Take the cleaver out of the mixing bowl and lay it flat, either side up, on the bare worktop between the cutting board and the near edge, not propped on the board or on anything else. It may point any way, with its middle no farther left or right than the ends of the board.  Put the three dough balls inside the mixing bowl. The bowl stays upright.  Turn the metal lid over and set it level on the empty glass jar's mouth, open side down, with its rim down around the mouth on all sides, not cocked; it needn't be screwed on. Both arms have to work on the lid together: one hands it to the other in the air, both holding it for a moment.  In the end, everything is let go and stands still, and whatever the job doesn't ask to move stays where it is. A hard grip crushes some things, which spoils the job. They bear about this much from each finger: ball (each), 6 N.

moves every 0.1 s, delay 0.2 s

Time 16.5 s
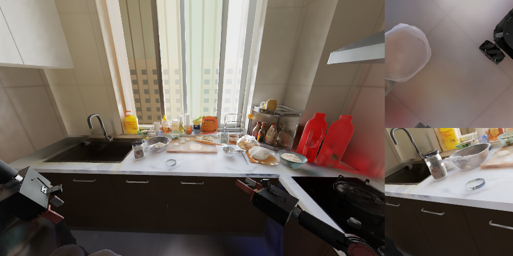C521 R549596353438501578573535558071e606644244 L386608331522595520567501426070e340589281 E501524

E501532
hold
hold
B505500499
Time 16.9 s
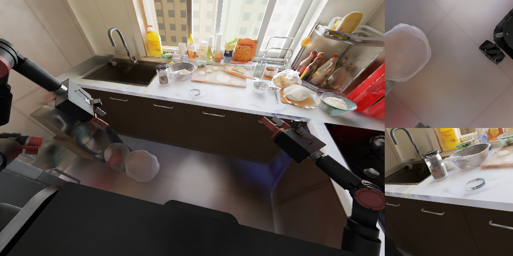C549 R570588336455501589584535542071e604636217 L406600348525595515550501414070e351581307 E512550

B510499499
B515498498
B518498498
B519498498
B519498498
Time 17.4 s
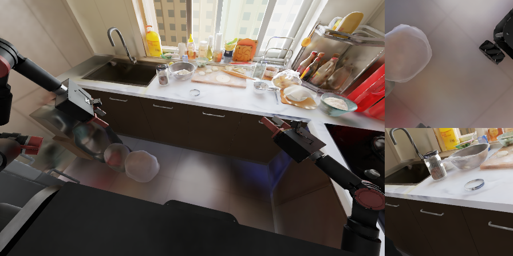C550 R568588337455501589584535542071e602637218 L404601349526595515550501413070e349581309 E512550

B519497498
B519497498
B519497498
B519497498
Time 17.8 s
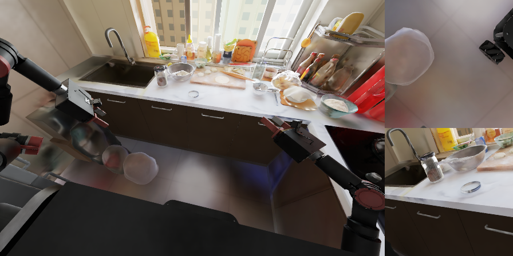C550 R571589337454501589583535543071e607637219 L407601348525595516551501414070e353582307 E512550

B519497498
B519497498
B519498498
B519498498
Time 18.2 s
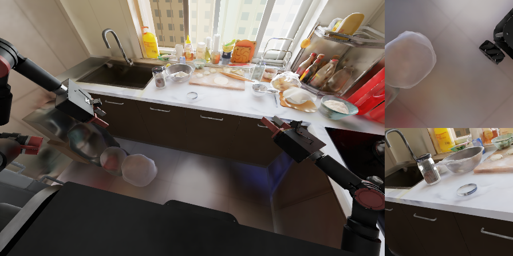C549 R571589339454501589584535543071e605638221 L406602350525595516551501414070e352583310 E512550

B519498498
B519497498
B519497498
B519497498
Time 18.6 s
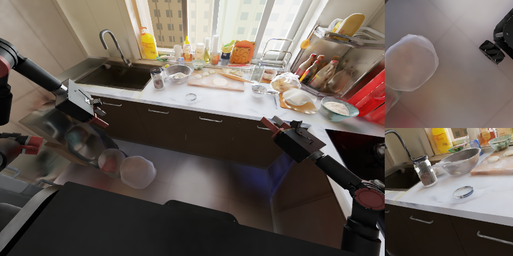C551 R570590334455501590584535542071e603638215 L406602347526595515550501413070e351583307 E512550

B519497498
B518497498
B518497498
B518498498
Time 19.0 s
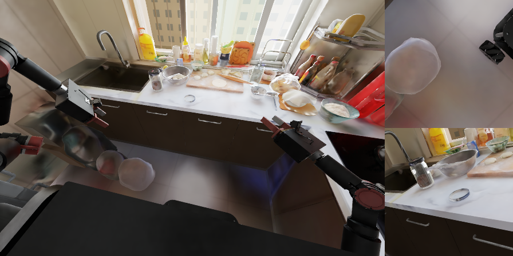C550 R570588338454501589583535543071e605637220 L406601349525595516551501414070e352581308 E512550

B519498498
B519498498
B519497498
B519497498
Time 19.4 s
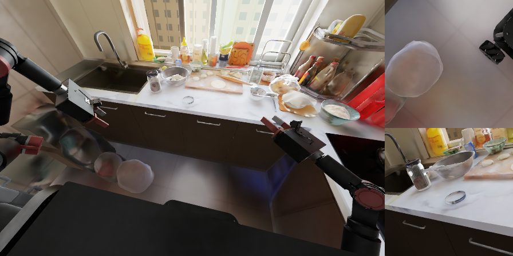C550 R572589338453501588583535544071e608637220 L407602347525595516552501414070e353582306 E512550

B519497498
B519497498
B519497498
B519497498
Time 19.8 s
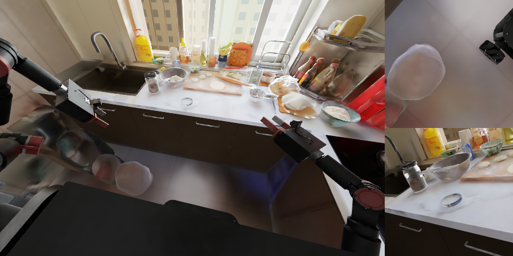C550 R570588337454501589583535543071e605636218 L406601347525595516551501414070e351581307 E512550

B519497498
B519498498
B519498498
B519498498
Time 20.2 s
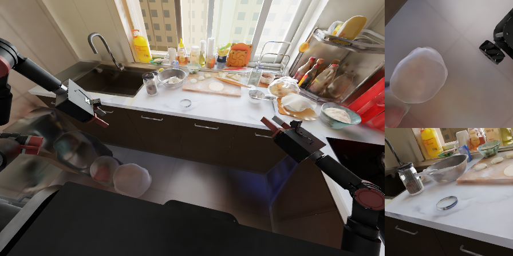C549 R574586336453501588583535544071e610634218 L410599346525595516552501414070e356579305 E512550

B519497498
B519497498
B519497498
B519497498
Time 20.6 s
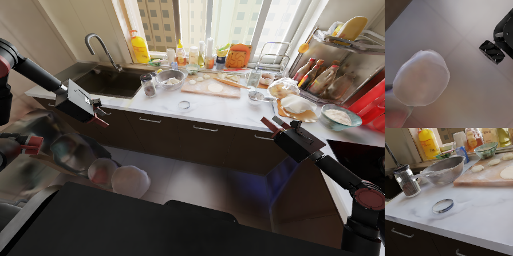C550 R569590338454501589583535543071e604638219 L405602348525595516551501414070e351583308 E512550

B519497498
B518497498
B518498498
B518498498
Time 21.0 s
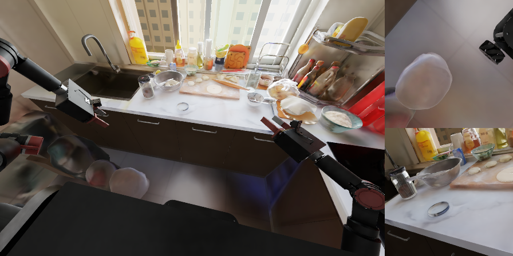C550 R570589338454501589583535543071e605637220 L405602348525595516551501414070e351582306 E512550

B519498498
B519497498
B519497498
B519497498
